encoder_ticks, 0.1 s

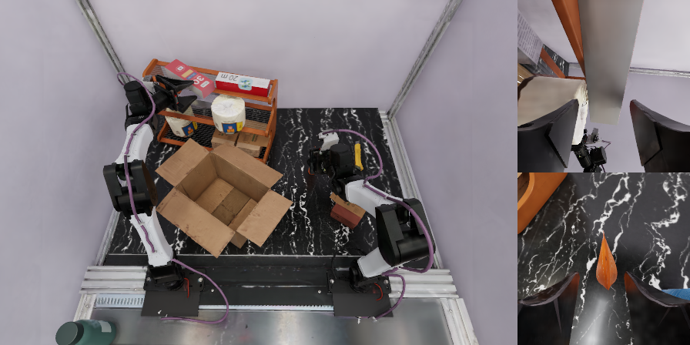R joints 14 89 45 17 -3 0, 416 -188 114, 85 27 -46, 30 -95 -2, 49. L joints 10 118 102 7 46 -84, 577 265 310, 80 -59 -11, 10 -6 99, 60. Camera -159 2 975, 51 3 -86, 1 -100 -2
2210,3059,2555,2238,2010,2046,49,2166,3396,3208,2127,2576,1093,60

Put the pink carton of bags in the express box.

2206,3009,2550,2214,2016,2037,49,2145,3437,3279,2110,2560,1085,61
